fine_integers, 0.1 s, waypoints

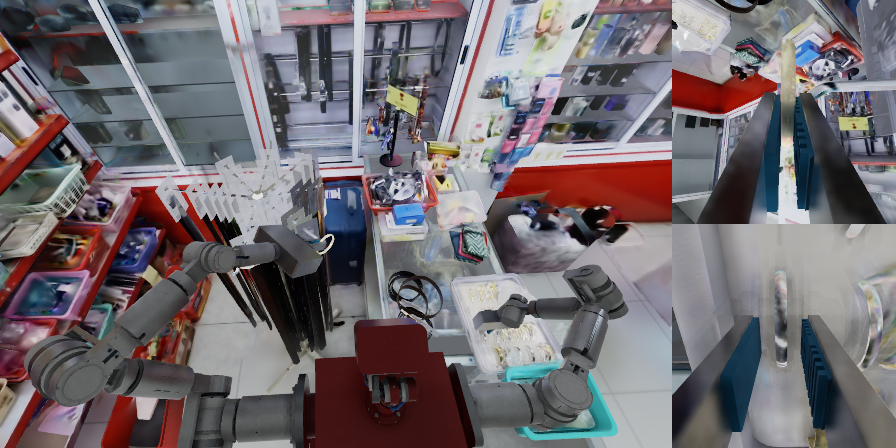R 323 -503 84, 5 -1 -100, 1 -100 1, 22. L 378 119 650, 54 -56 -64, 73 69 1, 6. Camera -103 75 1311, 64 -1 -77, -4 -100 -3
32347,-50302,8402,31337,83,757,2166,37805,11936,65006,9154,21035,-4151,600

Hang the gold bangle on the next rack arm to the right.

32292,-50314,7211,31328,113,732,2202,40680,14816,64923,9145,21058,-4162,0
